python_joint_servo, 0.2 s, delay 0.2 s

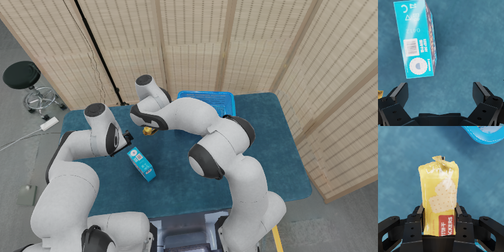R joints 32 27 3 -99 -2 127 40, 546 132 173, 2 0 -100, -75 -66 -1, 32. L joints 3 -32 2 -157 1 126 104, 354 276 247, 1 0 -100, -56 83 0, 81. Camera -94 -15 1181, 51 -3 -86, -7 -100 0
right.servo_j([0.561, 0.469, 0.059, -1.736, -0.041, 2.221, 0.707])
right.gripper.move(0.032)
left.servo_j([0.049, -0.557, 0.029, -2.744, 0.022, 2.195, 1.822])
left.gripper.move(0.081)

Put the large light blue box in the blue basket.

right.servo_j([0.469, 0.377, 0.088, -1.740, -0.041, 2.115, 0.359])
right.gripper.move(0.000)
left.servo_j([-0.012, -0.597, -0.062, -2.799, -0.046, 2.204, 1.670])
